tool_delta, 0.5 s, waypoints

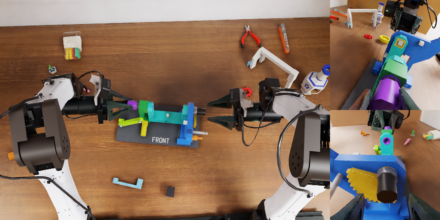R 146 772 296, -98 17 6, 7 4 100, 45. L -105 774 322, 99 13 8, 12 -34 -93, 28. Camera 906, 1 93 36, 100 -1 0

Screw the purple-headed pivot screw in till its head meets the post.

R500500500500500500501 L498500500500498502516
